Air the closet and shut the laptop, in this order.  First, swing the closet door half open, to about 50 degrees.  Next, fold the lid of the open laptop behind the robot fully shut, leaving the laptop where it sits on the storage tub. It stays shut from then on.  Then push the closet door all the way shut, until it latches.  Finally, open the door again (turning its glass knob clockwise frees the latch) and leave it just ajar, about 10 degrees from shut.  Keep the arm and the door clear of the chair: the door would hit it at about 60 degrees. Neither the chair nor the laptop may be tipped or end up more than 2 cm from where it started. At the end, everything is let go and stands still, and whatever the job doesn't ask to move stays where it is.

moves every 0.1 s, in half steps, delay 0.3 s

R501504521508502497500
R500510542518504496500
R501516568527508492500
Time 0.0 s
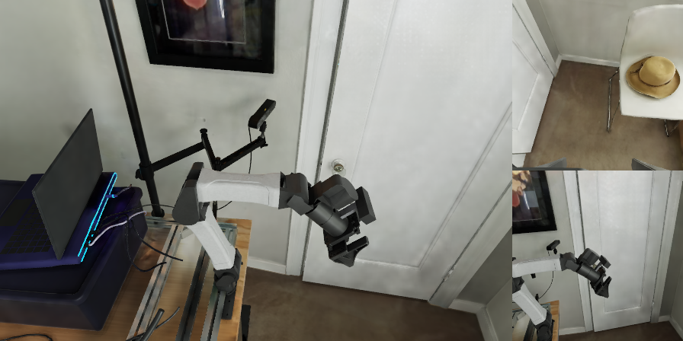C539 R560666372573567488490494401074

R496528584535510492500
R495534576535512496500
R498534573537516495500
R503530575538518495500
R502528571536516494500
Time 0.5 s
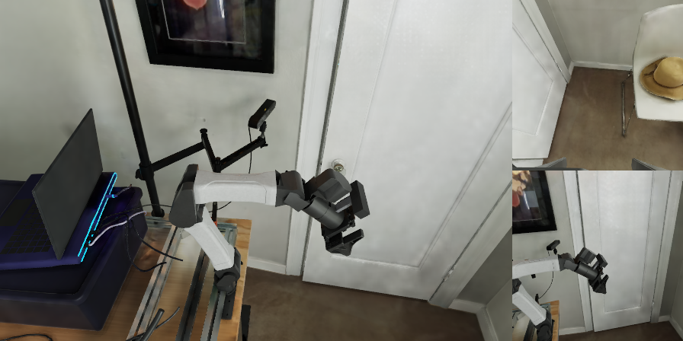C539 R560666382577564496490506401074

R502528576538516493500
R503526575542518492500
R504524571538518493500
R505524573540518492500
R508522576541520490500
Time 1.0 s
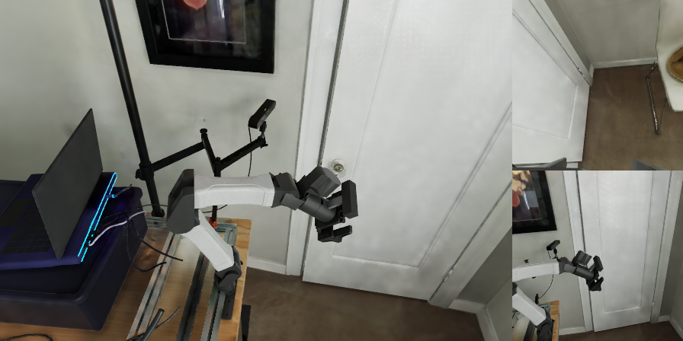C539 R560671396579561505486527405074

R506522570537520491500
R507522572539520490500
R509520573541520490500
R511520566537520491500
R510524569538520493500
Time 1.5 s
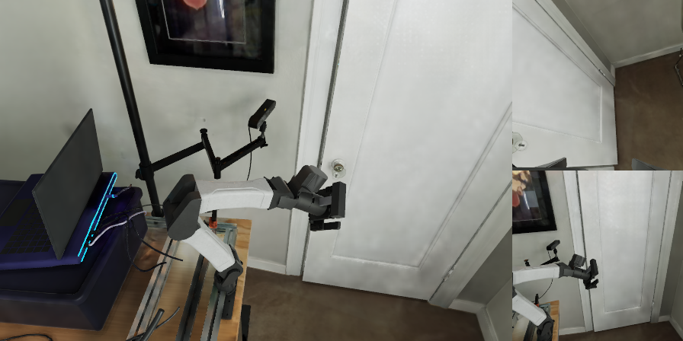C539 R559676412582555514482547414074

R513528572540520494500
R511532566537520495500
R510536569538520495500
R510532571540520492500
R510528564538518493500
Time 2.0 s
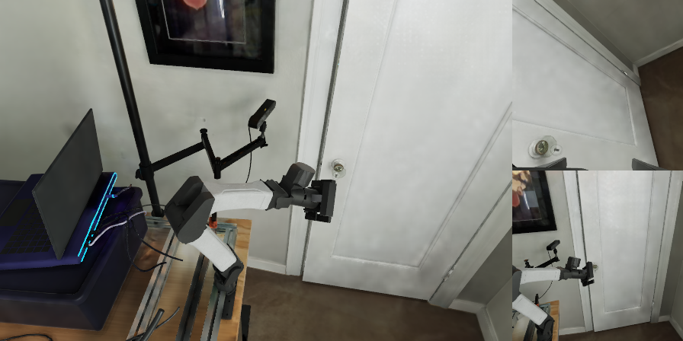C539 R558678428587546520481567428074

R511526566540518492500
R512522568542520492500
R510520562539520490500
R506524566540518492500
R508524563542520492500
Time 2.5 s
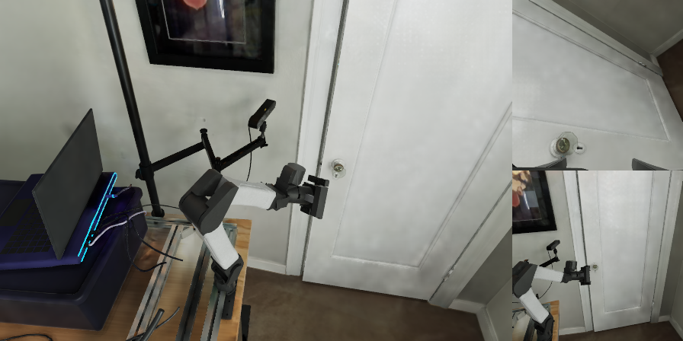C539 R559684443590537523481581445074

R508522559538518493500
R508518563540518492500
R510506562543518489500
R512496564542518487500
R510492541533514490500
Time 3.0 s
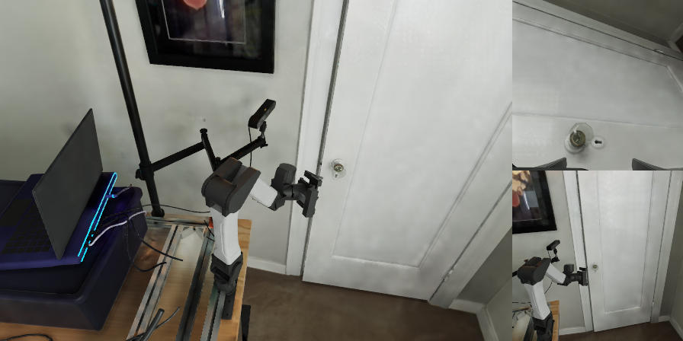C539 R558691459593529524481591463074

R511492530529514492500
R511494526525514493500
R508506529521512495500
R503516527516508498500
R500518519515508499500
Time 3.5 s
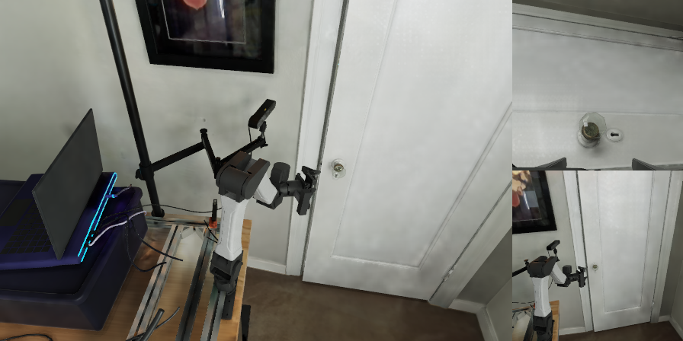C539 R559691470596519523485597482074

R503516514512508498500
R503516514510506499500
R501518515508506499500
R501520515508506499500
R500520511506504500500
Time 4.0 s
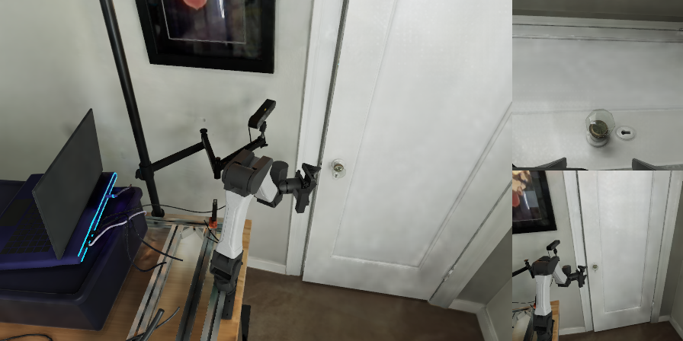C539 R559691475597514521488599493074

R499522504
R500522500
R501520497
R501524497
R499524498
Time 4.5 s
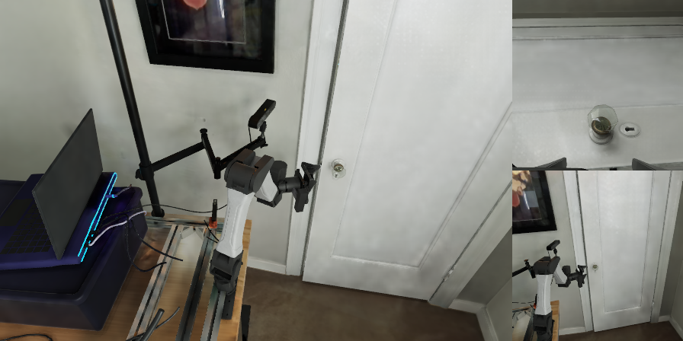C539 R559691478597511520489599497074

R499522498
R500514500
R500508500
hold
hold
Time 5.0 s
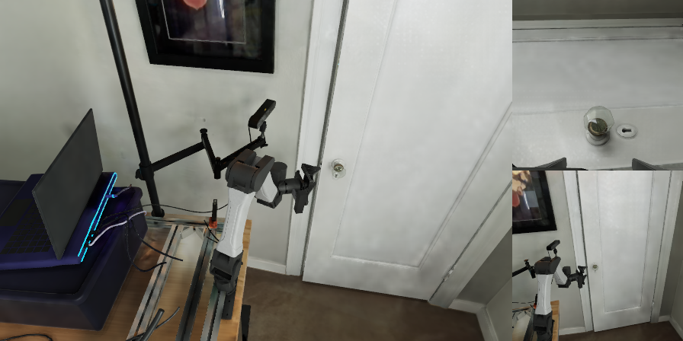C539 R560693478597512519489599498074

hold
hold
R522502513499506498500
R545502526499512496500
R572502534499516492500
R583502530495518491500
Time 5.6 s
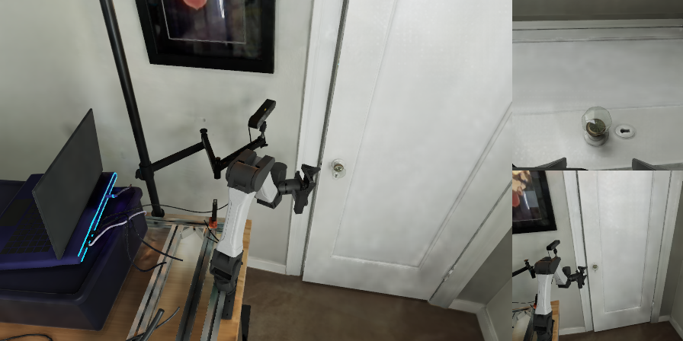C539 R560694478597512519488599498074

R572506512492516494500
R574506499492514494500
R573506497490512495500
R571510498490510495500
R566510495488508496500
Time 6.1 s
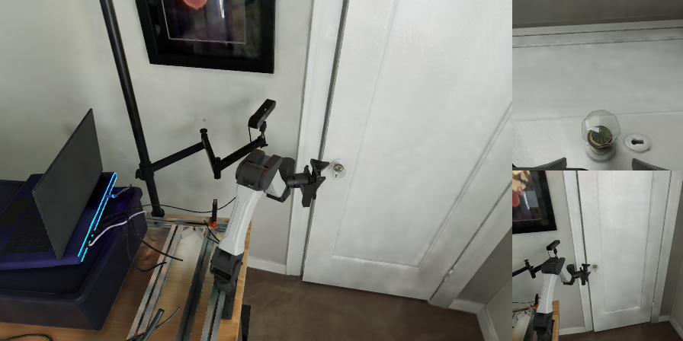C539 R571694486599506512493600502074

R549510493489504498500
R537508495489500498500
R522508496489498500460
R513510500492498501460
R508508499494498500460
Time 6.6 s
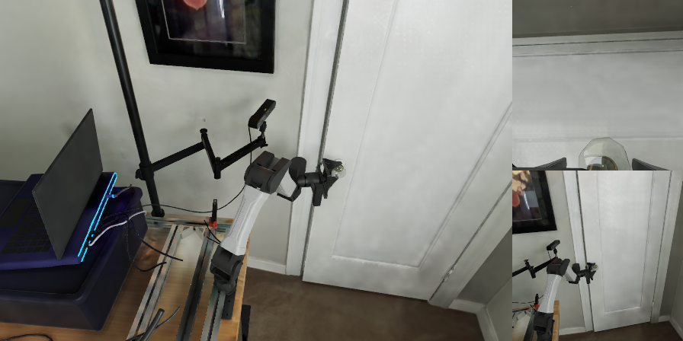C539 R583694486600503505497600501074

R508502497496498499460
R508502497496498499460
R508502497496498499460
R501502485
R495502474496494499490
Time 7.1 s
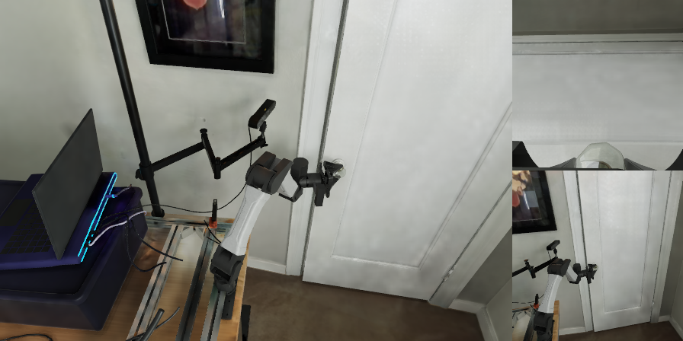C539 R584695486600503505497600499052

R492504448496490499490
R489504421494488500490
R490506400492490501490
R491506393492490501490
R494504405494488500490
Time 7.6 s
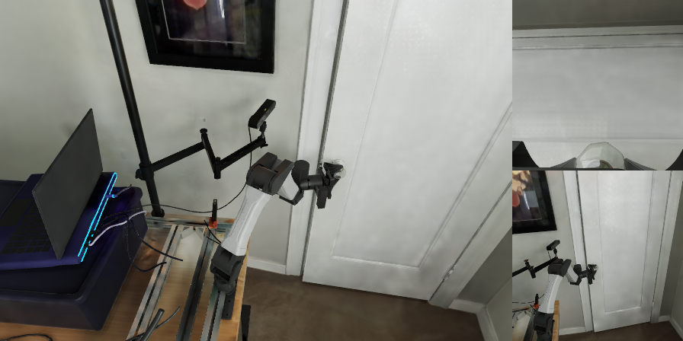C539 R584695484599502512498600500051

R496506410494486500490
R498504410494484502490
R499506407494482502490
R500506428494488502490
R502506427492488503490
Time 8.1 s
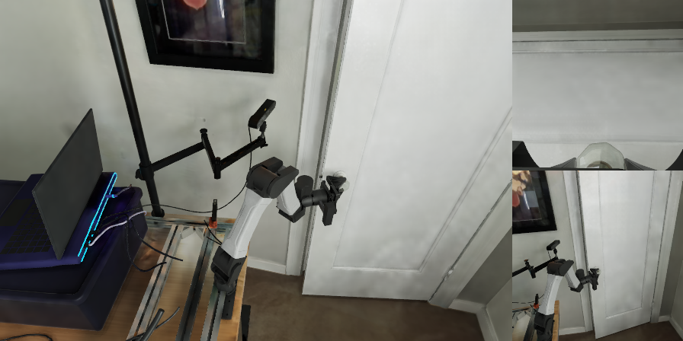C539 R583694465598501520499600499051

R505504424492488503490
R506506415492484503490
R504506428492490503490
R508506421491492503490
R511506418491490503490
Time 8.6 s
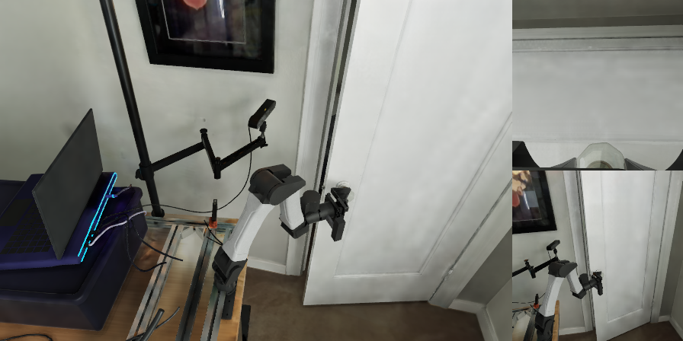C539 R584694451595501531499600500051

R513506412492486503490
R509506431492490503490
R514506425491492503490
R517506422491492503490
R519506417491488503490
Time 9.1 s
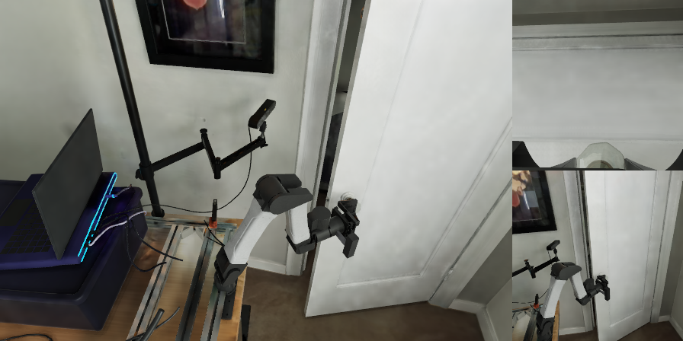C539 R586694436592501540499600500051

R514504438491490503490
R516504437492488503490
R518504438492484503490
R520504438495476504490
R512504462496478501490
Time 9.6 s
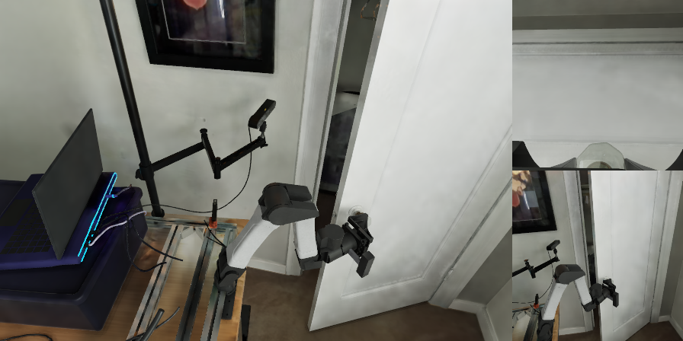C539 R591694419590501544500600498051

R514504461496478501490
R517504453496478501490
R521502446497474503490
R514504467497478503490
R518502460494480502490
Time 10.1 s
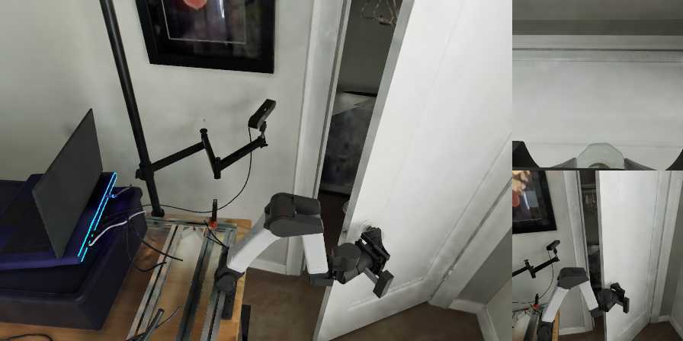C539 R596695404587502549500600497051

R523502451494480500490
R529502443496476501490
R520502461496482499490
R526502455495484498490
R531500449495484498490
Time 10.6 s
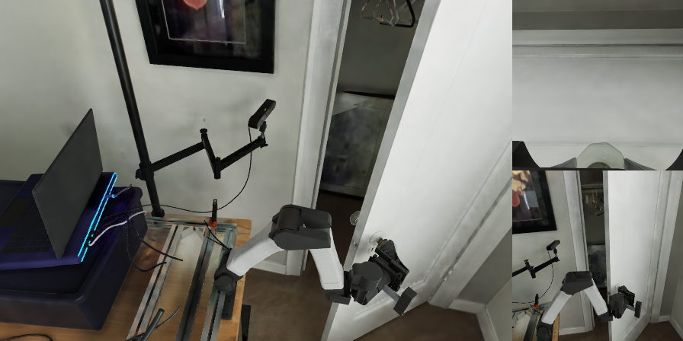C539 R602695392580503560499600498051

R535500443496476499490
R523500464496482499490
R525500463496484499490
R525500468496486499490
R520498472496480501490
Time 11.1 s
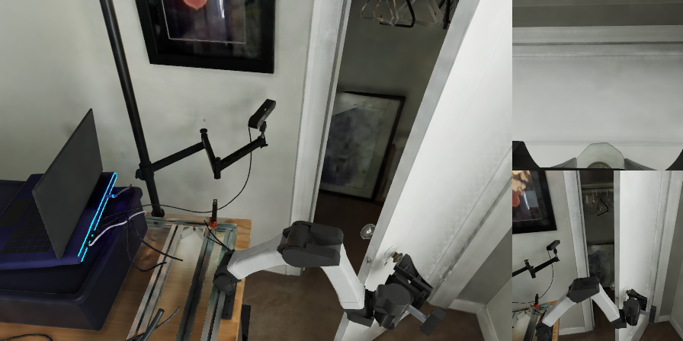C539 R610695379574502567499600498051

R515498478496482499490
R512500485497484499490
R507498491497484499490
R505498496497486499490
R503498497497486499490
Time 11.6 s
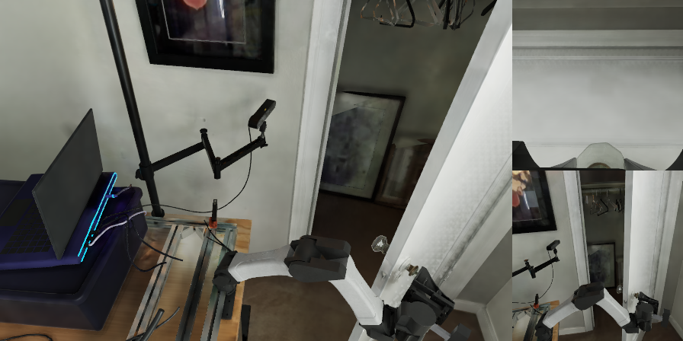C539 R617695370571503570499600496051

R502498499497488499490
R504498499497488499490
R506498498497490497490
R506498498497494497490
R504498499496496495524
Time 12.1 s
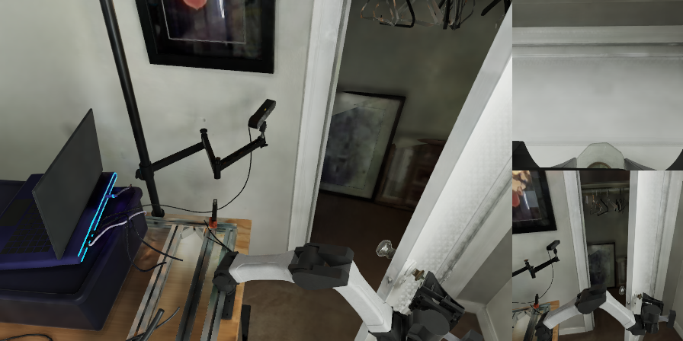C539 R619695367567503574498600497051

R503498501496498495524
R501498504496498495523
R501498504497498497505
R499500504
R499500504
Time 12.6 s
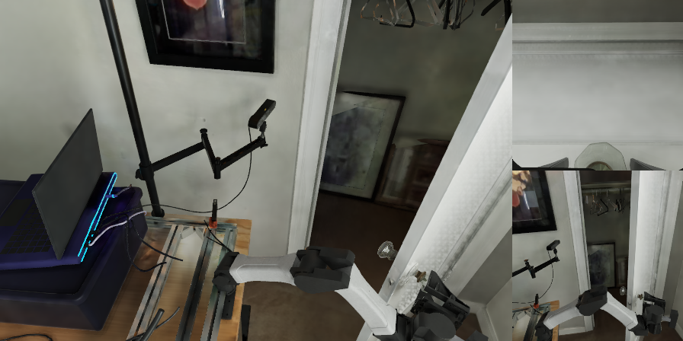C539 R620695366565503576499600496072

hold
hold
hold
hold
hold
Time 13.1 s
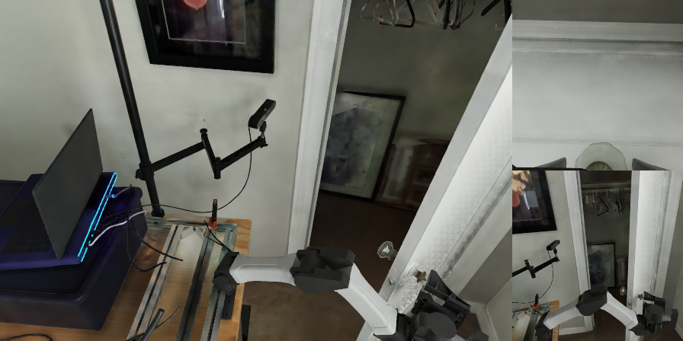C539 R620694366565503576501600495075

hold
hold
R486494486500502500500
R472492470500504500500
R449488459497508499500
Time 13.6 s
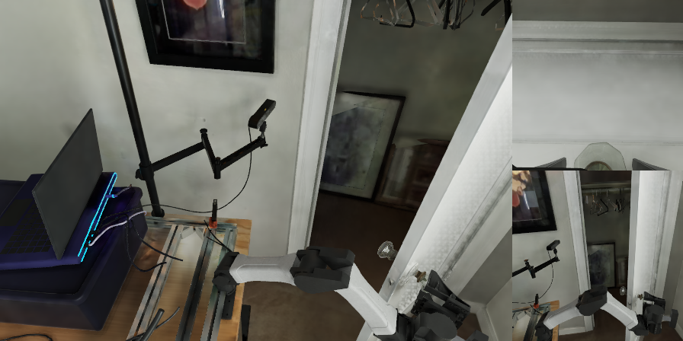C539 R620695366565504576500600495075

R429478445494510496500
R423456440488512489500
R500500500500500500500
R500500500500500500500
R530498506
R509508518
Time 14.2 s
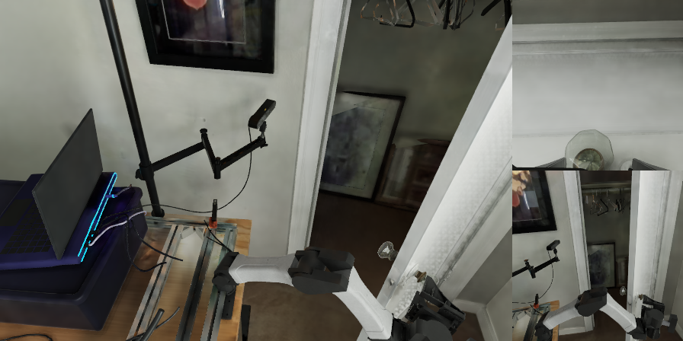C539 R614698362565506575496600496075

R502512512504500505500
R501512502504502505500
R500512500504502505500
R502512499504502505500
R500512500504502505500
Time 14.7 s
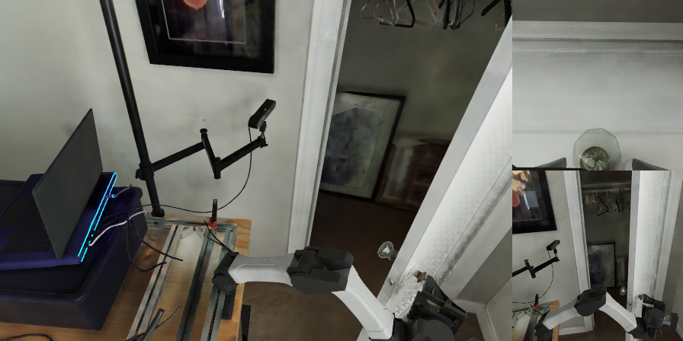C539 R616696362565505576499600494075

R500512500
R500508500
R500504500
hold
hold
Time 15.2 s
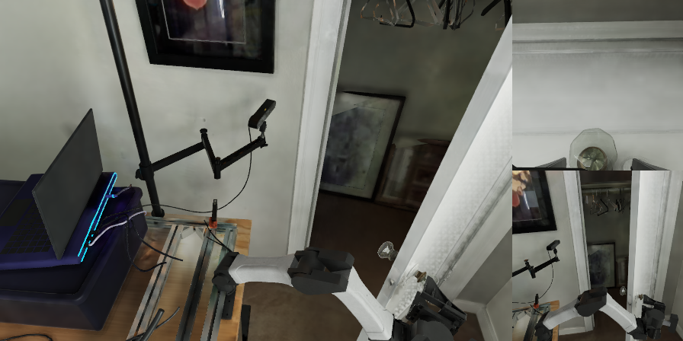C539 R616697362565505576497600496075

R495492498
R492480494
R481476483497504499500
R473470471496506495500
R448460461491508493500
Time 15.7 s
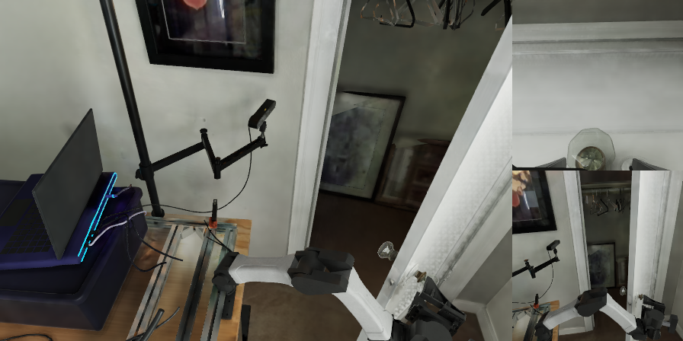C539 R616698363565505576496600497075

R431448450486510486500
R422432447483510481500
R420410471475506471500
R421400498468502465500
R419402518465500461500
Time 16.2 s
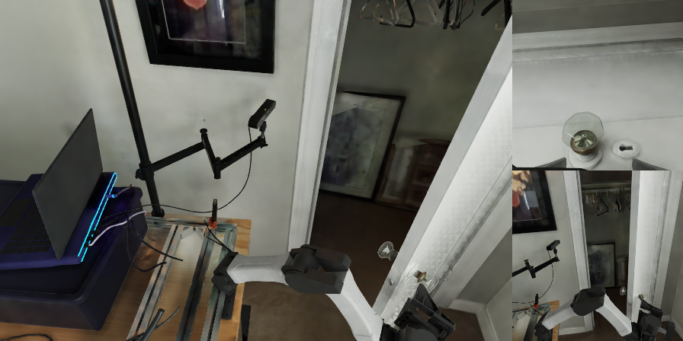C539 R608700358570507571492600498075

R443422518472496468500
R447434530470494470500
R445440537470492470500
R433438549468492471500
R450440539472492476500
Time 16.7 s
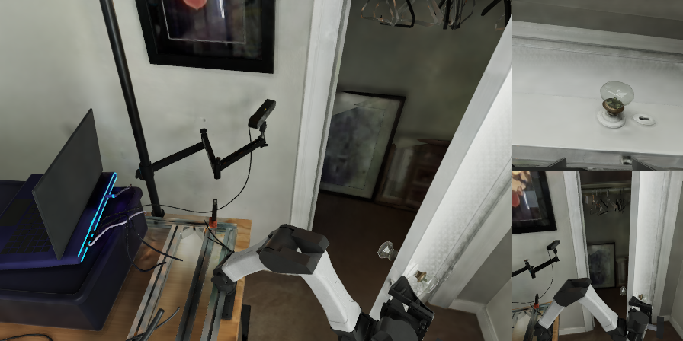C539 R594687357573507568505599485075

R453440547472490474500
R451448558472486476500
R440456575473484478500
R451460560478486480500
R451458558477484478500
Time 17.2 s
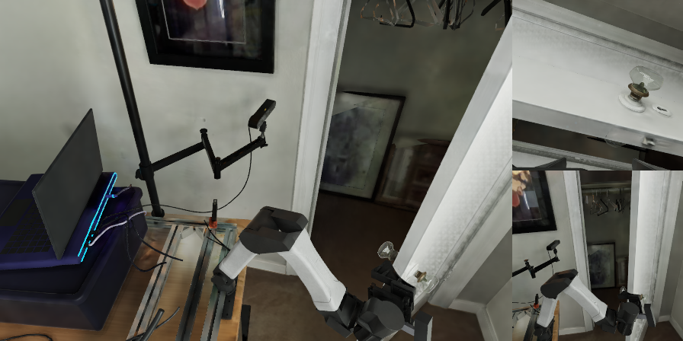C539 R586680363573508568518594470075

R447462561477484478500
R437462573477480478500
R448464563481482481500
R447462561480482480500
R441466561482480479500
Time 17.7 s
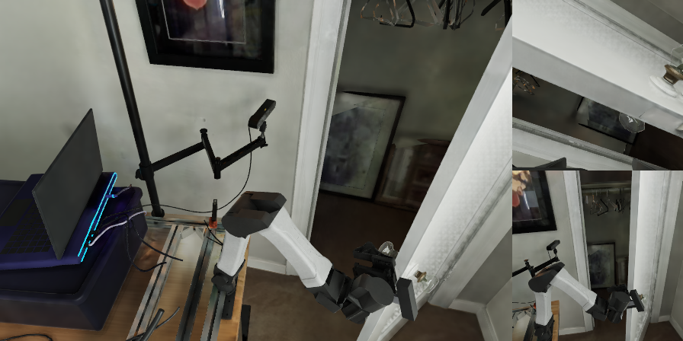C539 R578674375568510573530587461074

R430466572479478478500
R440470559484480480500
R439470560484480480500
R434472560484478480500
R425470569484476480500
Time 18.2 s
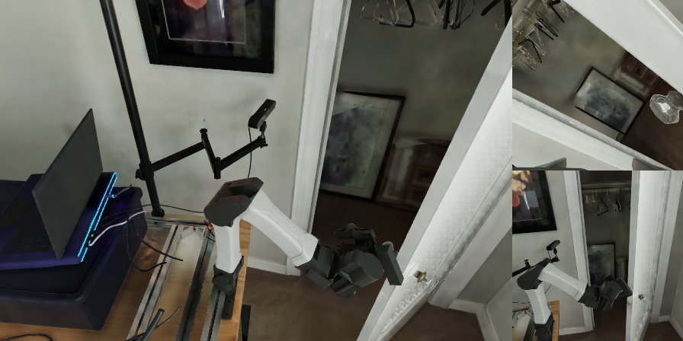C539 R569669387561511579543578455074

R435472557487480481500
R430472555489480481500
R428474553489478481500
R418472563488474479500
R431472552490478483500
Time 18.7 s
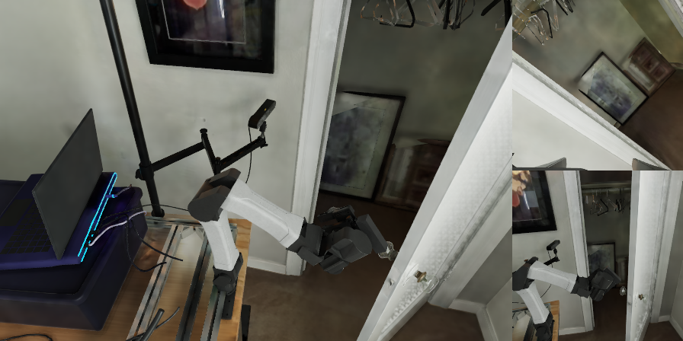C539 R560664398552513584557569455074

R426472550491478480500
R424472548491478480500
R415466554490474478500
R427470545493478481500
R425468539493478481500
